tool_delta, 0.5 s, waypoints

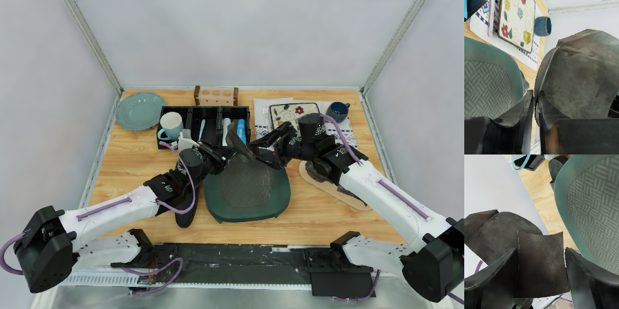R 69 619 380, -64 56 53, 36 82 -44, 45. L -10 638 389, 48 27 83, 34 -93 11, 6. Camera 856, -1 86 51, 100 1 0

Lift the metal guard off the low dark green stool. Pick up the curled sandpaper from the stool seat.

R481492519506490497455 L475502491501499501494
